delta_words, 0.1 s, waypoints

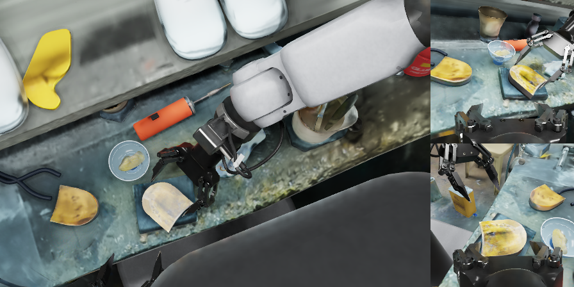R -86 989 97, -53 70 -47, -68 -3 73, 85. L -141 974 -9, 13 61 78, 97 -26 4, 88. Camera 1024, 0 98 20, 100 0 0

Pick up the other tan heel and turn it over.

R right 2 down 2 near 1 tipaway 0 open 3 L up 1 tipaway 0
